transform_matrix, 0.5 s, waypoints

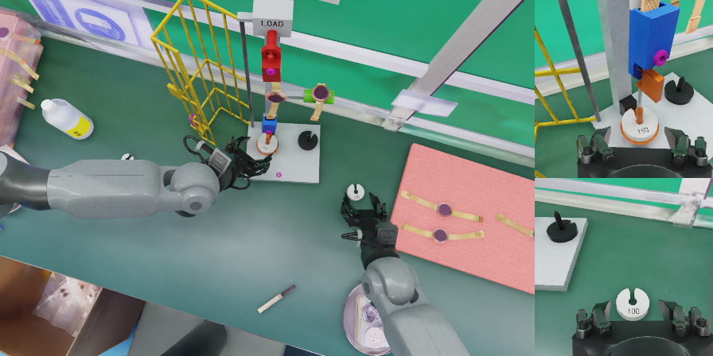R 543 -313 27, 67 21 -71, 30 -95 1, 64. L 583 -31 76, 66 -25 -70, -37 -93 -1, 73. Camera 295 -137 997, 23 7 -97, 28 -96 0
right matrix: 0.675 0.299 0.675 0.543 0.216 -0.954 0.207 -0.313 0.706 0.006 -0.708 0.027; gripper: 0.064
left matrix: 0.650 -0.369 0.664 0.583 -0.268 -0.929 -0.254 -0.031 0.711 -0.013 -0.703 0.076; gripper: 0.073

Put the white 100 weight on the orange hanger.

right matrix: 0.675 0.301 0.674 0.552 0.216 -0.954 0.210 -0.309 0.706 0.004 -0.708 0.016; gripper: 0.065
left matrix: 0.650 -0.373 0.662 0.535 -0.268 -0.928 -0.260 -0.015 0.711 -0.009 -0.703 0.099; gripper: 0.074
